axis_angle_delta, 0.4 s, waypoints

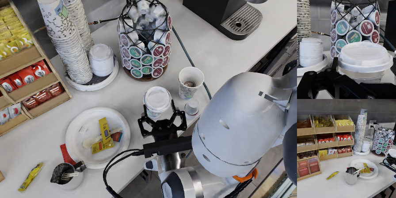R 523 3 135, 87 -49 7, -49 -87 1, 87. Camera 294 238 805, 35 -29 -89, -65 -76 0

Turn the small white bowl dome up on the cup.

position: 0.2 -0.1 0.0; rotation: 0.12 -0.51 -0.85 0.9; gripper: 7.6
